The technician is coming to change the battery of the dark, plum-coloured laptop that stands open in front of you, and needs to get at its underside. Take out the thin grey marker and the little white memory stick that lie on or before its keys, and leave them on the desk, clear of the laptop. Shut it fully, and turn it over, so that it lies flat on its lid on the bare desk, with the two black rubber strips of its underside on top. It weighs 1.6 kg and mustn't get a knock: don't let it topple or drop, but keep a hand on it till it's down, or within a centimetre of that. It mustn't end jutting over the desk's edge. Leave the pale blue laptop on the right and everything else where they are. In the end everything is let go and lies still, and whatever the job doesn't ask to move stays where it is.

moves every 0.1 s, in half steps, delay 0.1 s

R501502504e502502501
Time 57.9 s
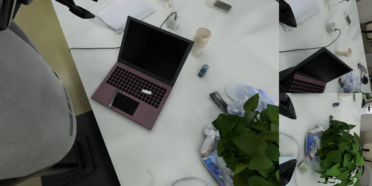C567 R532620220566558548560498420093e406579178 L456622400581559500500500400093e368602326

R504504518506500500500e508510501
R510508538512500502500e516522504
R514512556516498502500e525532502
R517512578521496501500e532540505
R516514597524496504500e540546508
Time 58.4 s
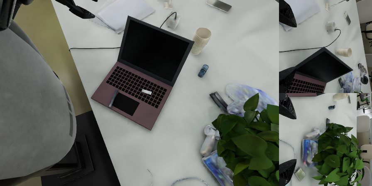C567 R534623230565553554561507421093e411585179 L456622400581559500500500400093e368602326

R513514617525494507500e550552509
R507512634525490507500e555554511
R498512648524486509500e560554515
R485510660522482510500e567554520
R471506668520478509500e573552522
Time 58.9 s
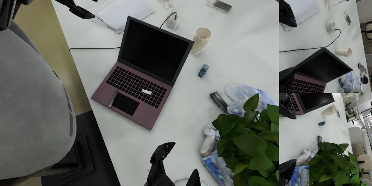C567 R535627264556545569565527429093e425597182 L456622400581559500500500400093e368602326

R455506673517474511500e577548523
R437508671510470512500e583544523
R420508663505468510500e585538524
R406512649500466506500e583530523
R391522631494464506500e581524523
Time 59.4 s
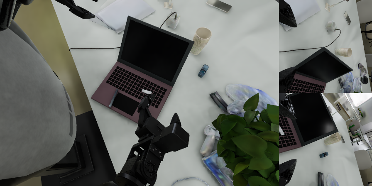C567 R518630305533544583577539449093e444607188 L456622400581559500500500400093e368602326

R384532609489464502500e581518523
R384540586485466499500e577512521
R383552560480466497500e574506518
R389558537477466494500e572502517
R402562518477468492500e567498515
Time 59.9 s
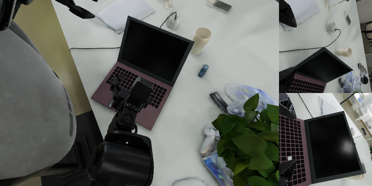C567 R489642324509557581589532468093e463610193 L456622400581559500500500400093e368602326

R415566499476472489500e559494513
R429566485477476487500e554492511
R442560477479478488500e548492509
R457556472480482491500e540492506
R471546475484486492500e532492505
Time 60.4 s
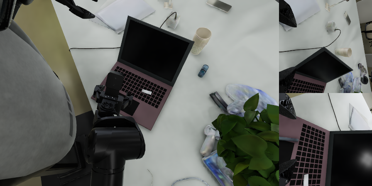C567 R472657321499572570597518482093e475609196 L456622400581559500500500400093e368602326

R482534479488490493500e523494502
R491520484493494495500e513496500
R498510493e505498498
R501504498
hold
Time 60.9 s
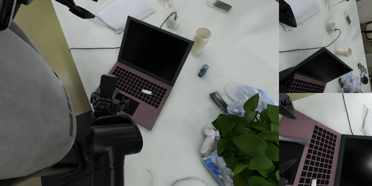C567 R470662318498576565598514486093e479608196 L456622400581559500500500400093e368602326

hold
hold
R501506498500500500487
R499510497500500500487
R499512497500500500490
R499512497500500500482
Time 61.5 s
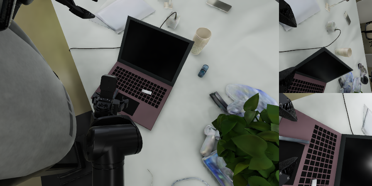C567 R470663318499575566598514486081e479608196 L456622400581559500500500400093e368602326

R499514497498500499486
R497514497498500499490
R498512499500500500483
R498512499500500500486
R499514496500500500489
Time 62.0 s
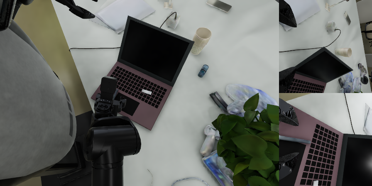C567 R470666318499576565598513486059e479608196 L456622400581559500500500400093e368602326

R498514495499500502483
R498514495497500501486
R499512497500500500490
R498510499
R497512497
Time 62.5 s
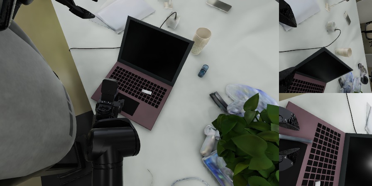C567 R470669318499575566598514486043e479608195 L456622400581559500500500400093e368602326

R499510497
R499510497
R499510497
R499510497
R499510497
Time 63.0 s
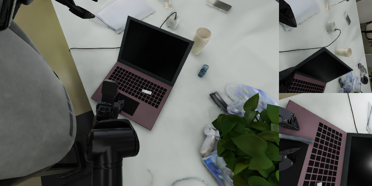C567 R470671318499575566598514486043e479608195 L456622400581559500500500400093e368602326

R499510497
R499512497
R499514496
R500500500500500500500
R500500500
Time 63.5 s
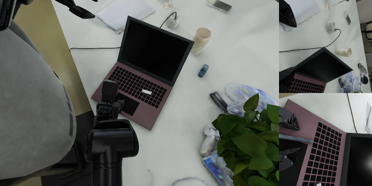C567 R470671319499574567598514486043e479608195 L456622400581559500500500400093e368602326

hold
hold
R499502497500500500487
R499500497500500500487
R500500500500500500461
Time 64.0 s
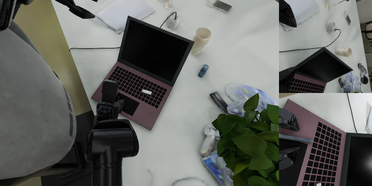C567 R470671319499574567598514486034e479608195 L456622400581559500500500400093e368602326

R498500499500500500466
R498500499500500500478
R500500500500500500490
R500500500500500500490
R500500500500500500490
R500476500
R500450500
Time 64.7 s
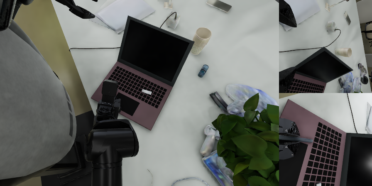C567 R470670318499575566598514486011e479608195 L456622400581559500500500400093e368602326

R502432505
R502432507
R502458507
R502482507
hold
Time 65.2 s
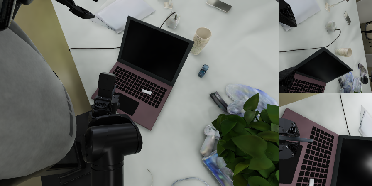C567 R470659318499575566598514486010e479608196 L456622400581559500500500400093e368602326

R499498504
R499498504
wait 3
R499498504e504498501
R495496513504494501491e516496504
R490494528510488501491e531490507
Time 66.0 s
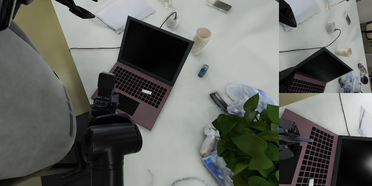C567 R469658320497574568598515488010e481607197 L456622400581559500500500400093e368602326

R490496535513482498491e546484508
R484500533514474497491e558478510
R483500530514470497491e569470514
R482506521515464495491e576462514
R485514505513458492491e581452512
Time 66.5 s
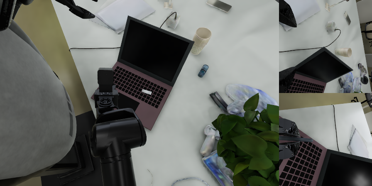C567 R463655330479562576598515515010e494601200 L456622400581559500500500400093e368602326

R491524484510454491491e581442510
R501530462508450488491e578434507
R513538435505448487491e574428501
R527546408499446485491e568422499
R543548386493446485491e563418497
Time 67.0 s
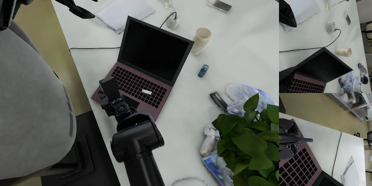C567 R460661318449558564580505560010e513586201 L456622400581559500500500400093e368602326

R556546367488446485491e553418494
R569540355486450485491e544420490
R578534349484454486491e534422487
R579524350481460487491e526430486
R577514364481466487491e520438486
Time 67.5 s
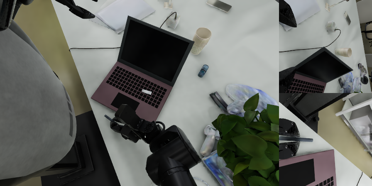C567 R473669281434570528545507589010e523568200 L456622400581559500500500400093e368602326

R567504384484474490491e513450488
R552500415488482493491e510462491
R535500449491490497491e504478495
R516500480e503492499
R508500496
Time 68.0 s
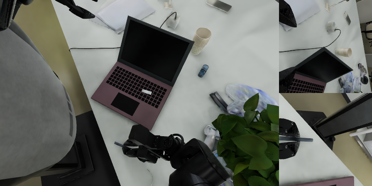C567 R484670262434574510530515594010e526559198 L456622400581559500500500400093e368602326

hold
hold
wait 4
R500512500
R500522500
R496528499
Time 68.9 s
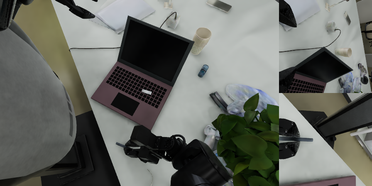C567 R485671262434575511531514594010e526559198 L456622400581559500500500400093e368602326

R496528499
R496518499500500500521
R496506501500500500521
R497500501500500500517
R497500501500500500507
